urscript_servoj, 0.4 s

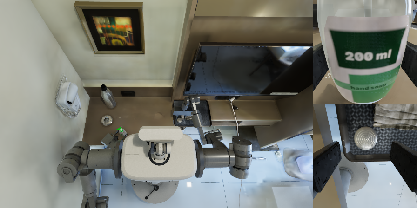R joints 129 -90 -105 -72 9 109 17, 450 -230 42, 0 -1 -100, -3 -100 1, 60. L joints -46 -94 87 -113 -98 39 111, 304 266 87, 81 -56 -17, -57 -82 -1, 66. Camera -139 33 1461, 45 -3 -89, -2 -100 2
servoj([2.2447, -1.5758, -1.8288, -1.2505, 0.1571, 1.9026, 0.2913]) # right
rq_move(93) # right
servoj([-0.8114, -1.6441, 1.5228, -1.9736, -1.7175, 0.6808, 1.9353]) # left
rq_move(75) # left

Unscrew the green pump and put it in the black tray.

servoj([-0.7999, -1.6324, 1.5368, -1.9991, -1.7086, 0.6629, 1.9146]) # left
rq_move(168) # left
